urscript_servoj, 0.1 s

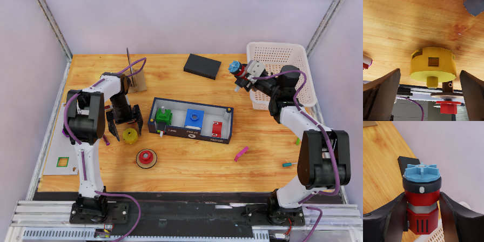R joints 1 91 54 31 -46 -38, 461 -192 240, 68 73 -8, 65 -54 54, 44. L joints -7 124 89 -68 6 -24, 308 237 27, -26 -8 -96, 32 -95 -1, 84. Camera -171 17 974, 50 1 -87, 1 -100 0
servoj([0.0147, 1.5949, 0.9405, 0.5484, -0.8089, -0.6601]) # right
rq_move(123) # right
servoj([-0.1184, 2.1715, 1.5479, -1.1897, 0.1079, -0.4226]) # left
rq_move(3) # left

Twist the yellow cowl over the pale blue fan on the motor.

rq_move(255) # right
servoj([-0.1214, 2.1647, 1.5409, -1.1747, 0.1178, -0.4240]) # left
rq_move(0) # left
